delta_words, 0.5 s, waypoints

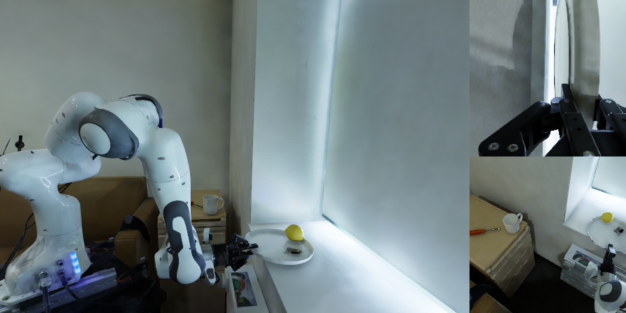R 72 457 799, 92 5 38, 5 -100 2, 21. Camera 496, 0 14 99, 100 0 0

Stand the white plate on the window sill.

R right 4 down 25 away 1 tipaway 0 close 21
